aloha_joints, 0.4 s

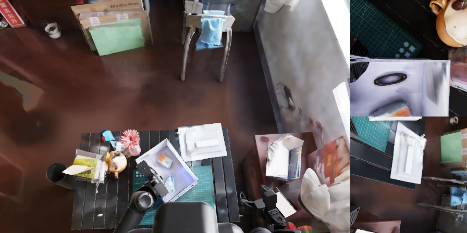R joints 53 -10 -25 -133 -10 24 30, 258 -335 222, 77 22 -60, 26 -96 -2, 93. L joints 2 14 -30 -101 75 23 80, 343 133 91, 29 20 -94, 56 -83 0, 4. Camera 52 18 1485, 43 -2 -90, -6 -100 0
[0.033, 0.243, -0.525, -1.767, 1.316, 0.396, 1.396, 0.04, 0.932, -0.166, -0.430, -2.321, -0.168, 0.413, 0.524, 0.98]

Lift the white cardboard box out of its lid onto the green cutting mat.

[0.078, 0.352, -0.529, -1.882, 1.388, 0.437, 1.370, 0.00, 0.847, -0.337, -0.445, -2.224, -0.350, 0.564, 0.549, 0.51]
